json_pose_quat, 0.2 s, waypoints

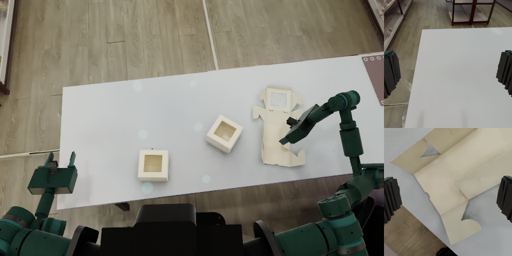R 430 -456 165, 1 26 -97, 74 -65 -16, 80. L 353 465 185, 93 -1 -37, 0 -100 2, 80. Camera -43 -43 1385, 39 -1 -92, -2 -100 0
{"right": {"position": [0.430, -0.456, 0.165], "rotation": [0.116, -0.907, -0.400, -0.058], "gripper": 0.080}, "left": {"position": [0.353, 0.465, 0.185], "rotation": [0.009, 0.828, 0.006, 0.561], "gripper": 0.080}}

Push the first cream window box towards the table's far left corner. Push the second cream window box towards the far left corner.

{"right": {"position": [0.433, -0.445, 0.165], "rotation": [0.115, -0.896, -0.425, -0.063]}, "left": {"position": [0.352, 0.464, 0.183]}}
